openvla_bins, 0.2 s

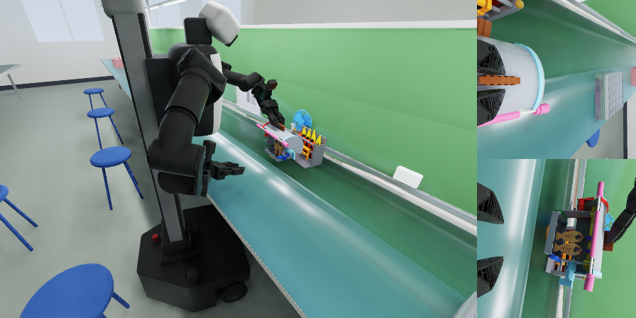R 8 37 1008, 72 -7 69, 67 32 -67, 40. L 216 -167 1120, 37 83 -42, -90 22 -38, 16. Camera 647, 0 -86 -51

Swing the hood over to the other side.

128 128 128 128 128 128 113 122 130 126 140 139 107 41
